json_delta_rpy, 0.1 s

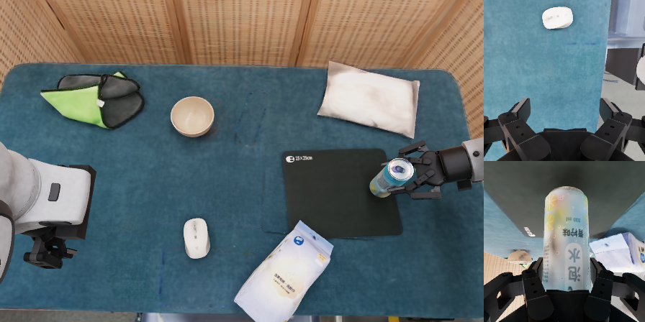R 495 -371 120, -8 86 -50, -100 -9 -1, 53. L 332 258 312, 1 1 -100, -100 -2 -1, 85. Camera 227 -11 868, 37 -1 -93, 2 -100 2

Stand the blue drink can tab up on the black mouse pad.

{"right": {"position": {"x": -0.3, "y": 1.0, "z": -5.1}, "rotation": {"roll": 1.7, "pitch": 0.5, "yaw": -0.3}, "grip": 0.15}}
